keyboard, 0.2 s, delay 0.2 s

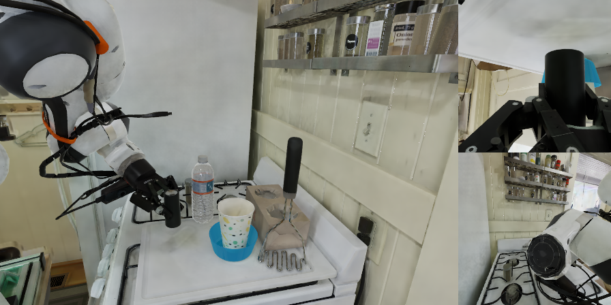R -131 364 596, 72 52 -45, 53 -1 85, 38. Camera 513, 1 32 95, 100 -3 0

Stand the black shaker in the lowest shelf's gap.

> d8 r54 w2 x38
